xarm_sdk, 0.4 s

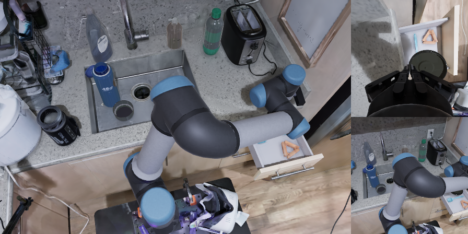R 254 -573 211, 3 -4 -100, -98 20 -4, 5. Camera -204 -2 1251, 47 -14 -87, -28 -96 0
arm.set_servo_cartesian([254.2, -573.4, 210.9, -177.7, -1.9, -101.8])
arm.set_gripper_position(53)

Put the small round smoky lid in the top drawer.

arm.set_servo_cartesian([159.7, -592.6, 83.1, -175.2, 0.1, -127.7])
arm.set_gripper_position(0)
